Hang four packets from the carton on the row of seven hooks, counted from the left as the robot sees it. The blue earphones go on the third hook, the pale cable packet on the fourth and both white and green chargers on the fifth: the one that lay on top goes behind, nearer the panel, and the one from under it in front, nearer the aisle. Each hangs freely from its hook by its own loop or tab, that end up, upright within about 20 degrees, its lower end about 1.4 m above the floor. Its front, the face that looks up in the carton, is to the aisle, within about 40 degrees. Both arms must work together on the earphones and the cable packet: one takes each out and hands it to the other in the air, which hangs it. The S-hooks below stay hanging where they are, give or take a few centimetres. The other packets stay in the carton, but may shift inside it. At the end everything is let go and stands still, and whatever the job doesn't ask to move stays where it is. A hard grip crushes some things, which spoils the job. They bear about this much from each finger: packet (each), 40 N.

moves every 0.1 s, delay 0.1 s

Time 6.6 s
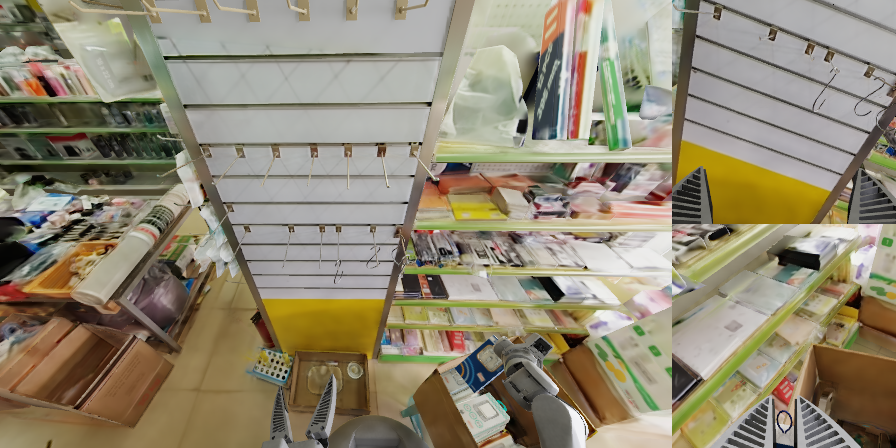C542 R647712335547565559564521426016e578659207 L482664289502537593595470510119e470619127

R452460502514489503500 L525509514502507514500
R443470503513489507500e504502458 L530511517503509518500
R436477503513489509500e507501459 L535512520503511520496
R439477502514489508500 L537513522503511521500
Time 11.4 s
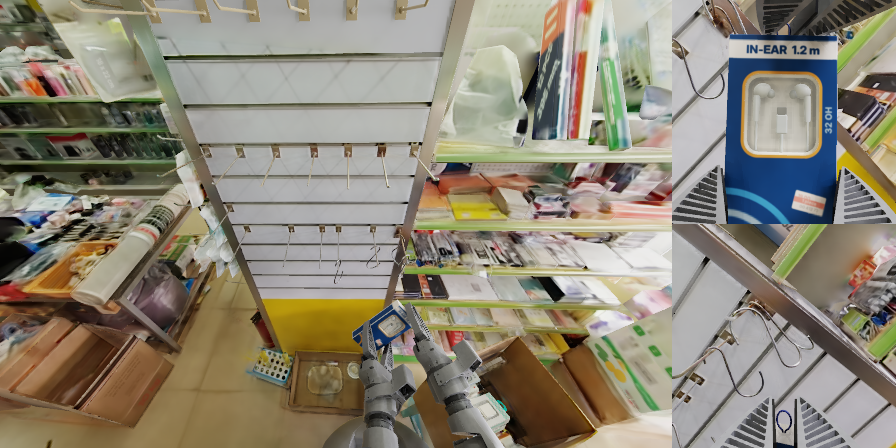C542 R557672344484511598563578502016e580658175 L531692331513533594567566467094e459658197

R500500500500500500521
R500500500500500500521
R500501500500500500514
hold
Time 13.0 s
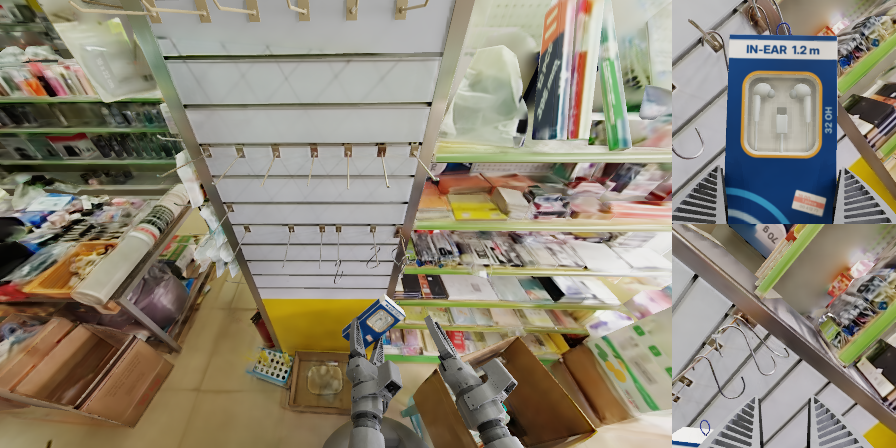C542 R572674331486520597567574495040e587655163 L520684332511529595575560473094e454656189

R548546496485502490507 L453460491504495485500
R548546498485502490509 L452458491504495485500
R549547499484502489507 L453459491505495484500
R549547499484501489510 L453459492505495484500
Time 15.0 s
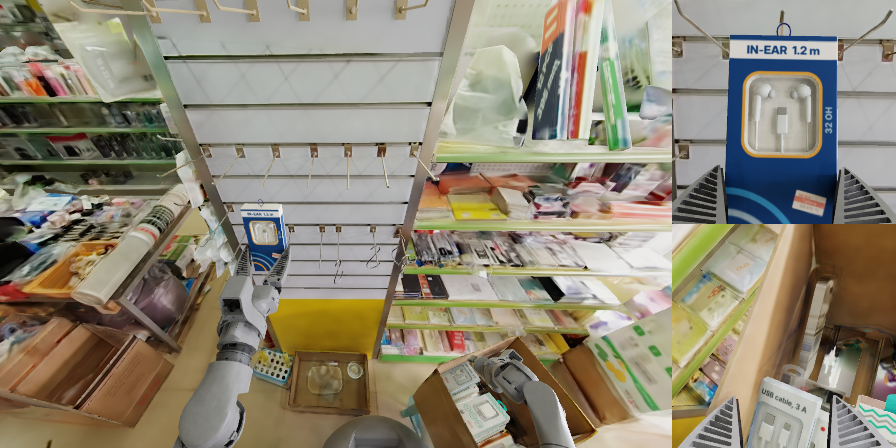C542 R637762327522591536559517421073e592659223 L456613350502503600600499498094e452656196

hold
R502500500
R503500500
R502500500
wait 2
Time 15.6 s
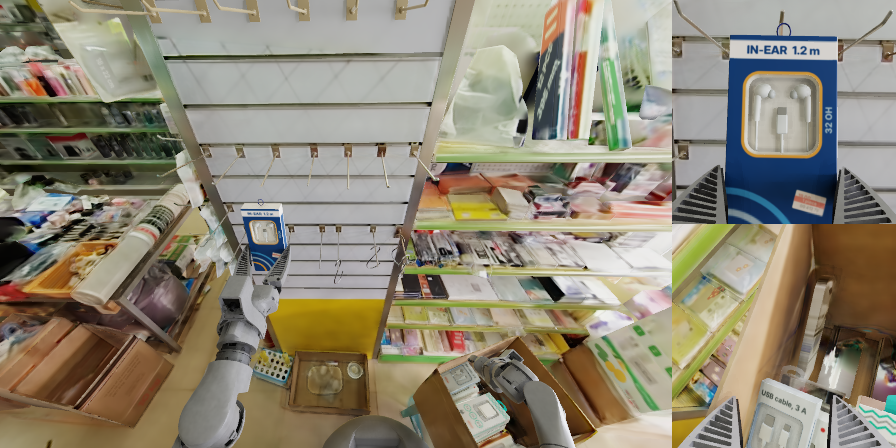C542 R637762327522591536558517421073e592659223 L456612350502503600600499498094e452655197

hold
R506506504500504501495 L500491503
R511512508501508502495 L499482506
R515517514502512504492 L499478507
R518520517502514504492 L500480507502499501500
R517517517501512503492 L500488508
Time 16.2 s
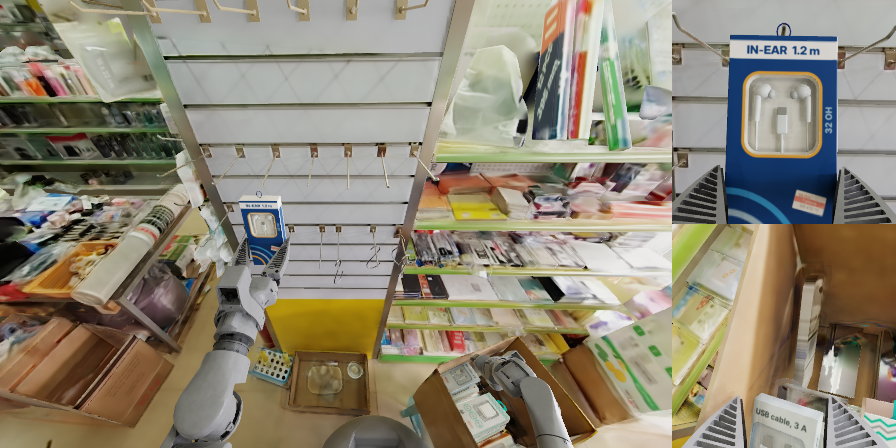C542 R642768330523591534547520414064e593656230 L455607352501503600600499499094e451655202

R515513516501511503492 L501496510
R511511511501506502492 L499499510
R507510506501502500492 L500498510
R505509501500500500495 L500500509
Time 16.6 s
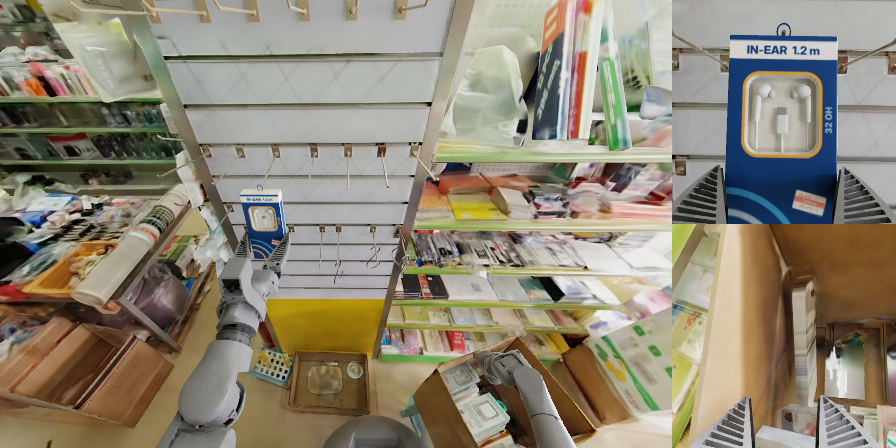C542 R647774334524591533536523409051e597651241 L456606356501503600600499499094e451654206

R504508500 L500502509
R502507500 L499503508
R499507498 L499503508
R497508498 L500502513503500500500
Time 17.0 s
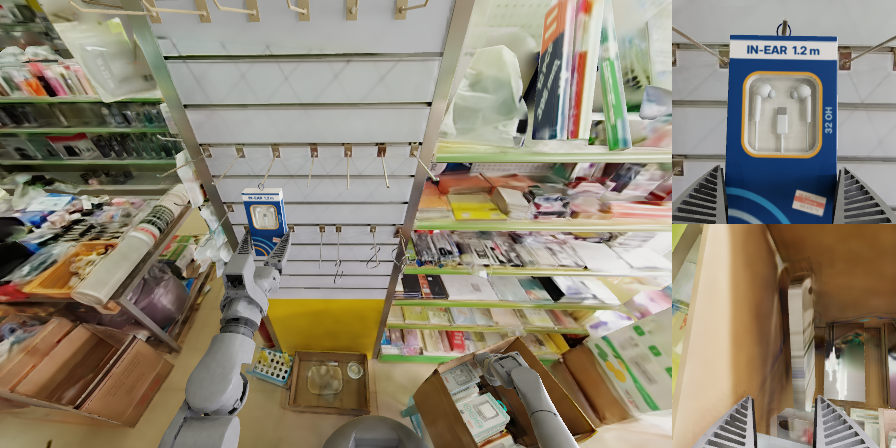C542 R648778334524591533536523409049e599648244 L455608360501503600600499499094e451654208

R496508498 L501500519506500500500
R496507498 L502500522507501500500
R497506498 L501502522507501500500
R497506498 L501502522507500500500
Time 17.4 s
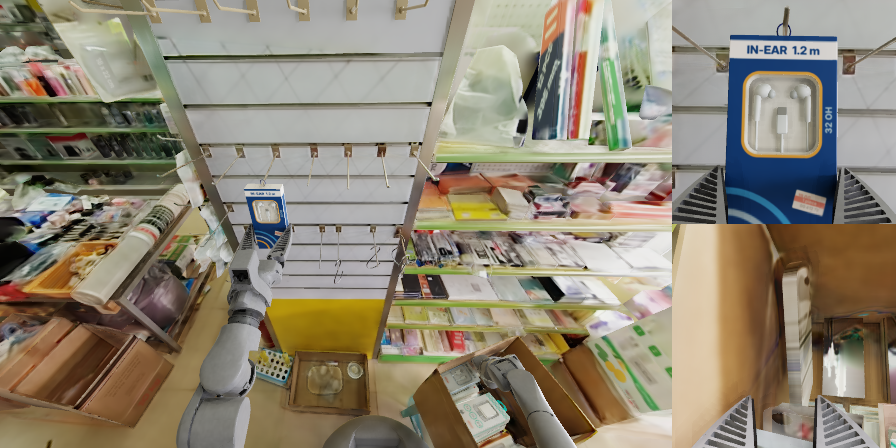C542 R646781332524592532535523409049e599648245 L455609368501494600600499499094e451654209

R497505497 L502500522508500500500
R499503495499502499495 L502499513505500500500
R501502494497504498495 L501498504
R499499492495506497493 L502498500
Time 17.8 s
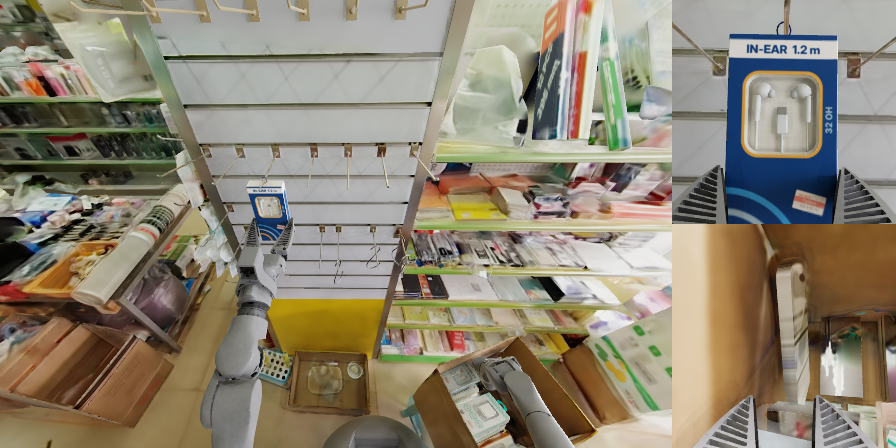C542 R646782331526591531533522408045e599647247 L455609373501488599600499499093e453655211

R498496490494507497495 L502499500
R497497494497505499492 L502499500
R497499498499501500492 L502499500
R498500499500500500492 L502499500
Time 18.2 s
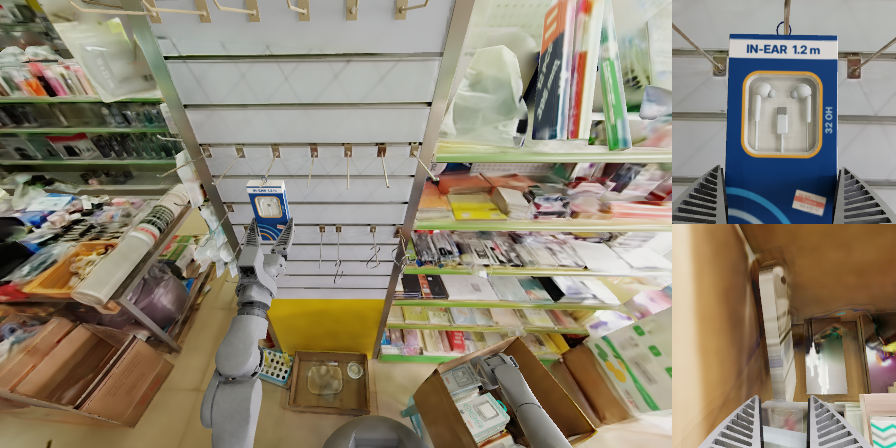C542 R646781329530592525528516405035e598644250 L455609373501488599600499499093e453655211

R498502498499500501492
R497502498499500501495e500498503
R498501498499500500495
R498501498500500500506
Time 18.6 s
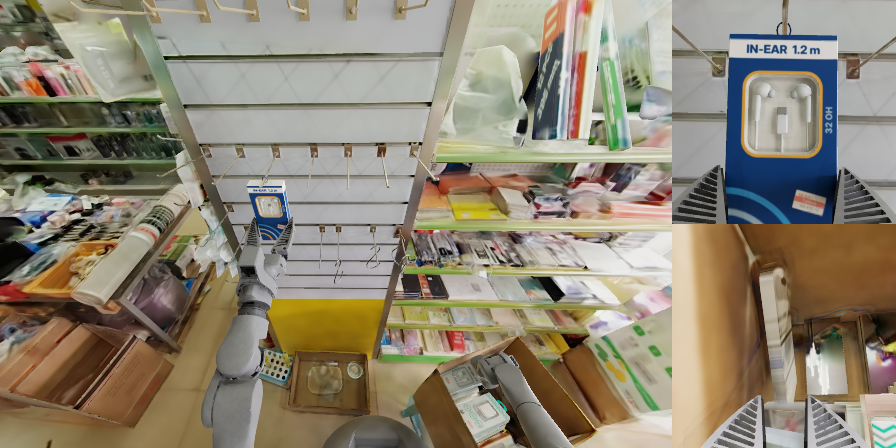C542 R646781329530592525527516405033e598644250 L455609373501488599600499499093e453655211

R498502498
R498502498
R498501499
R498501499
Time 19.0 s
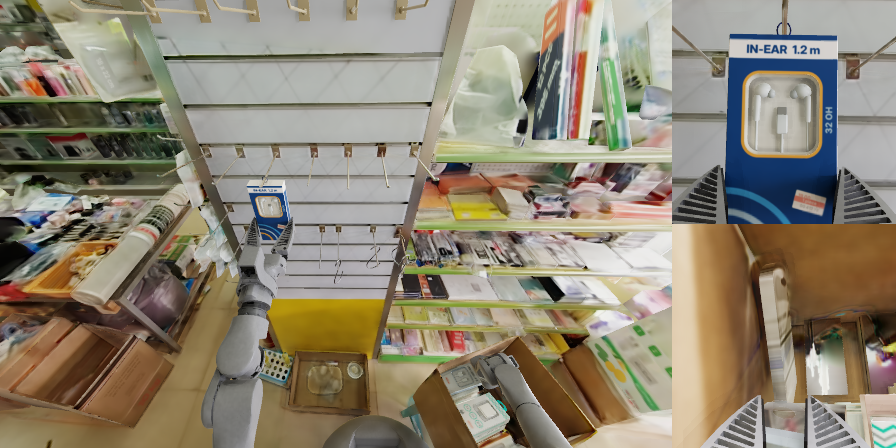C542 R646781329531592525527516405033e597644249 L455609373501488599600499499093e453655211

R498501499
R499501499
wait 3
R499500499500500500504 L500500500500500500514
R500500499 L500500500500500500512
R500498499 L500500500500500500508
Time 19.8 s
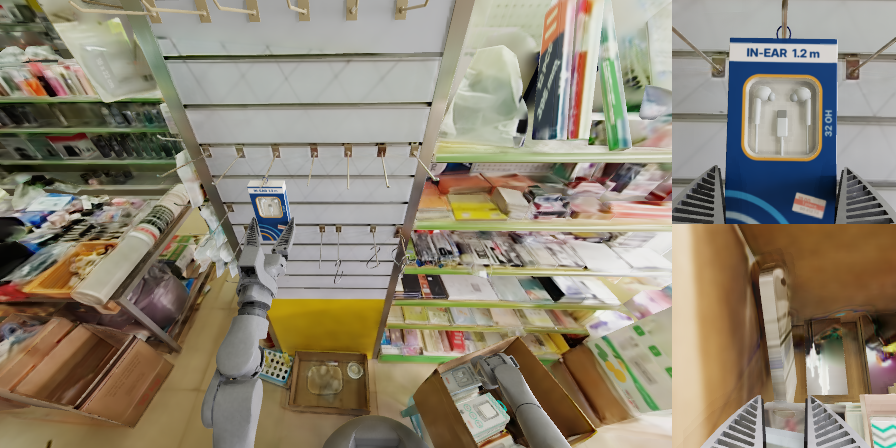C542 R646781329531592525527517405033e597645248 L455609373501488599600499499104e453655211

R501497500
R505483498500498499500 L500500485
R508470496501496497500 L500500470
R509455496503494493500 L499506454
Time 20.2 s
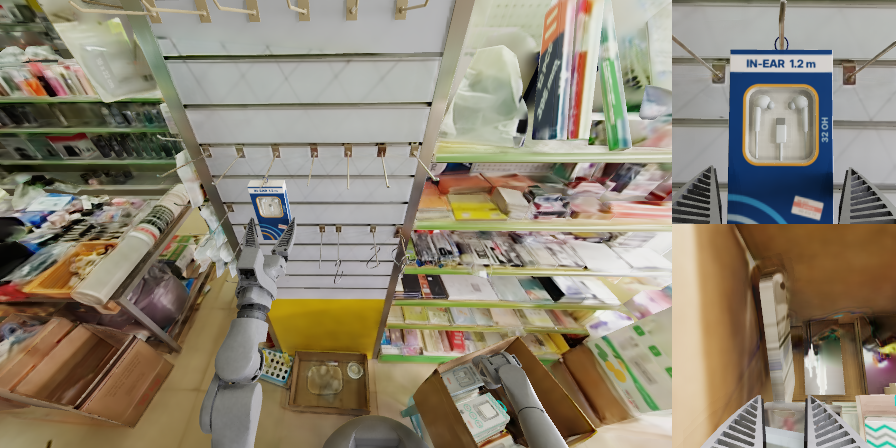C542 R648775329531592526530516406033e594650241 L455606368501486599600500499104e453655205

R507448495504494491500 L501509445
R505438499507493489500 L510518443497502503500
R505432501508492487500 L519527445495503506500
R506429502508492486500e482509460 L531541453493504510500
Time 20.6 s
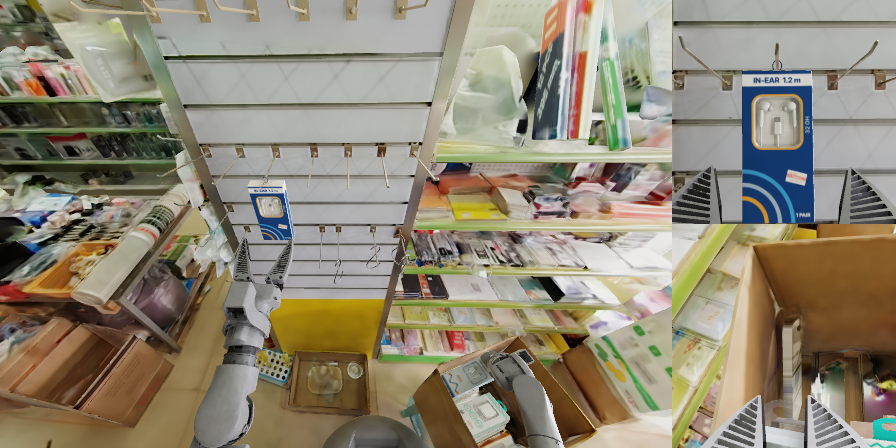C542 R650751329541584536542518411033e586658223 L459610346504488599600504497104e454655185

R506428502507492486500e484505466 L540550460492505513500
R500427504508492486500 L547555464491507515496
R500426504509491486500 L546554465491507515500
R488432504511490491500 L547554465491507515500
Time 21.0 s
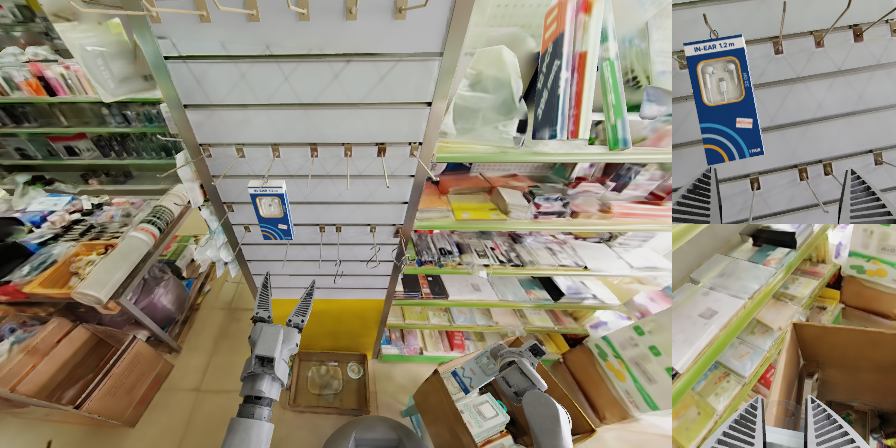C542 R650726331549572548554518418033e582660211 L473626333511498599597520490102e453648167

R476435504512489494500e491501465 L546554464491507515500
R456449506514489500500e486498463 L545553464491507516500
R441462506515488506500 L545553465491506516500
R437470504514488509500 L547553470492505515495
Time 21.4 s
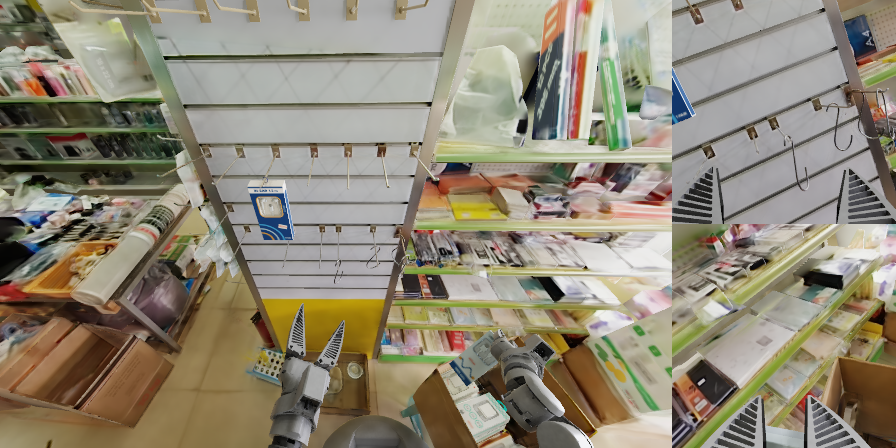C542 R633702334541559570568532434033e578660195 L495648318520513597588542476101e448639157

R437472504514489509500 L547555475492504515495
R436473505514489509500 L545554486493502515500
R436474505514488509500e510498467 L542552495494501515500
R436473505515488510500e514499471 L539546506496499515500
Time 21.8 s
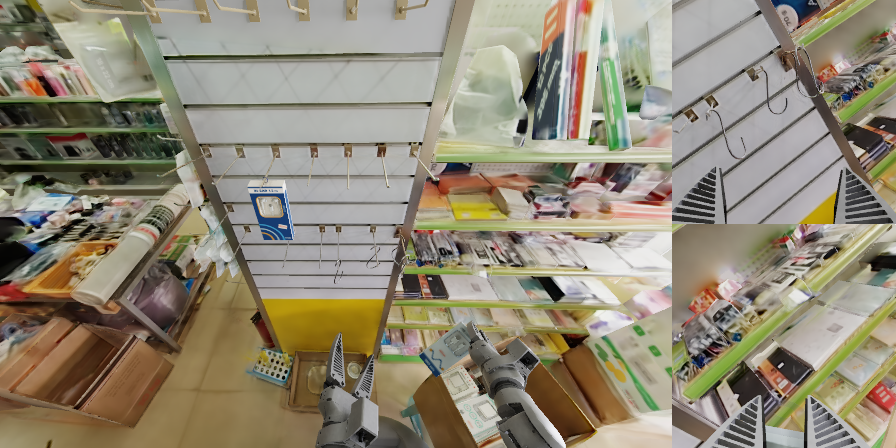C542 R609693337522550584572550451033e577659183 L513667310521526594578554468096e446641161

R438472505515488509500 L537543512498497514500e532540541
R437473505514489509500 L528534515499497511500e534533532
R436474506514489509500 L522528513499497508500
R440474506514489509500e506500493 L510515508499498505500
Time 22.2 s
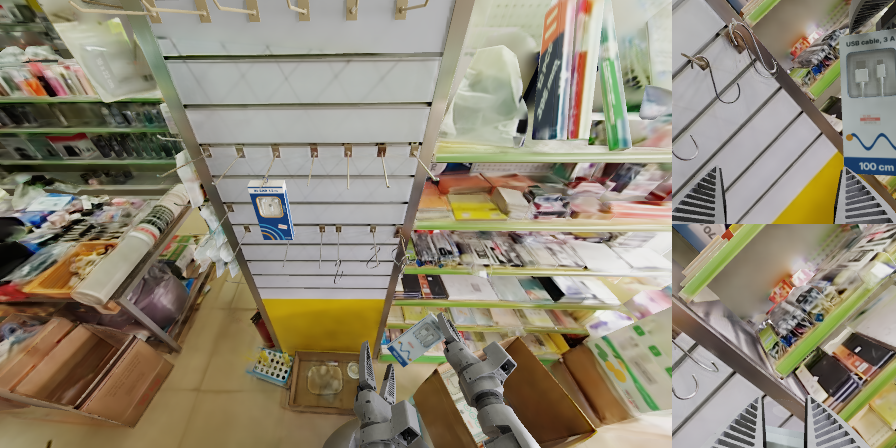C542 R582682340501533594570567476033e580658174 L529684312515532593568565466096e456653174

R443475505513489508500e506501498 L500505505
R454479505510491506500 L495501502
R464481505509494505500 L497502500
R482487504506497503500 L497502500
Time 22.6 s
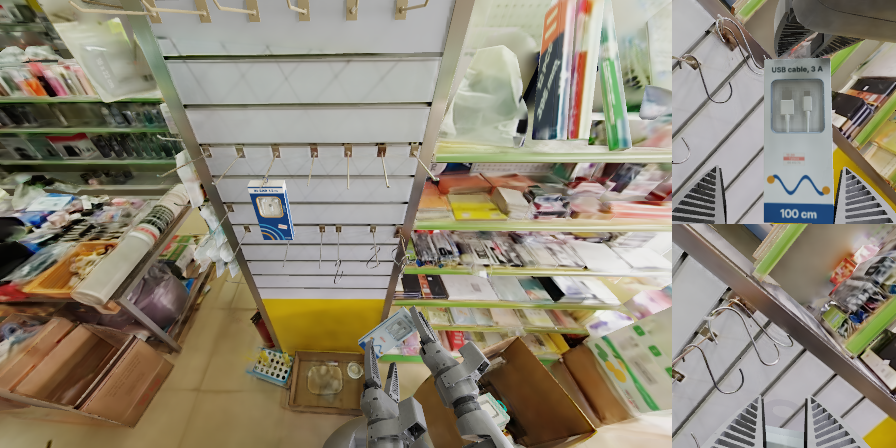C542 R560675342485518597565576496033e580657173 L531686313513533594566567467096e460656177

R495493502 L497502500
R501493502 L498501500
R502494502
R502494502
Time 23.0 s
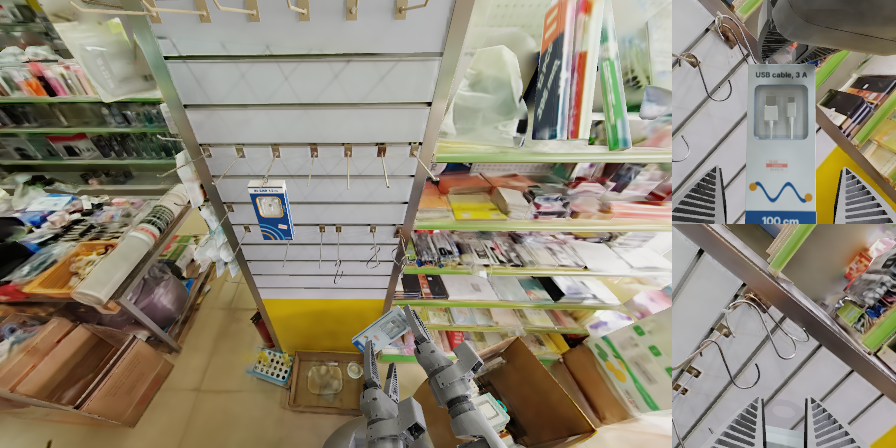C542 R556674342482515597563577500033e580657173 L530686313513533593566567467096e460656177

R501493502
R501495501
R501497501
R500498500
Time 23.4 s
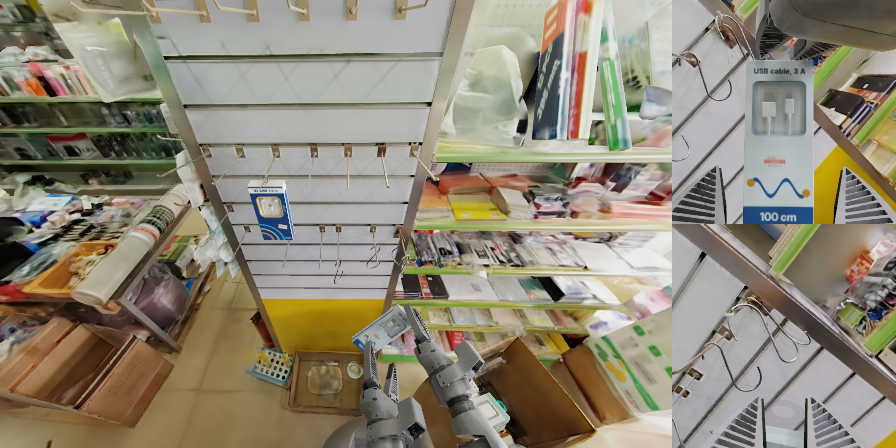C542 R557673343483514597563577500033e580657173 L530686313513533593566567467096e460656177

hold
hold
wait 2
L499505513
L498510525498500499500
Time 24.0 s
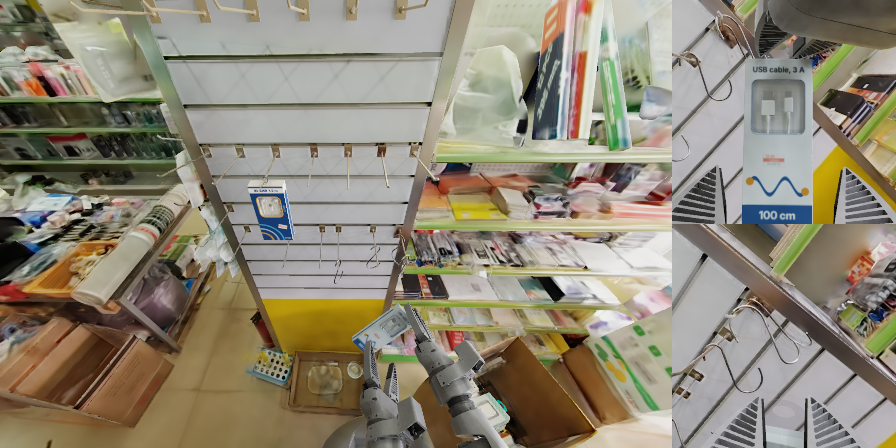C542 R557672343483514598563577500033e580657173 L530687314513533593566567467096e460656178

L499510530
L500508529
L503508526
L505506523
